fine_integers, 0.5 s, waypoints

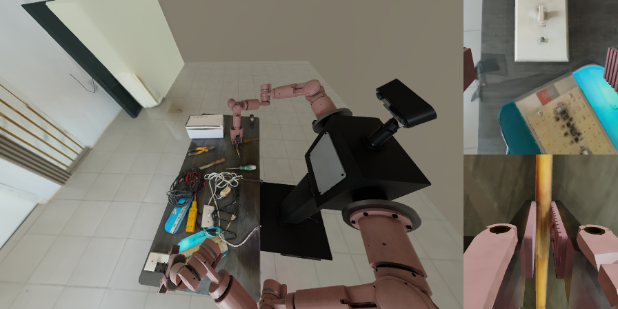R 438 -341 16, -1 6 -100, 93 36 1, 9. L 654 420 126, 50 0 -86, 0 -100 0, 80. Camera 390 376 865, 7 -60 -80, -99 -12 0
43838,-34068,1634,-17460,-25551,-656,944,65407,42013,12630,30304,41,8208,7999

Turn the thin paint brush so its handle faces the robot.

43774,-34072,5128,-17478,-25534,-677,0,65414,41986,12639,30306,20,8213,8140
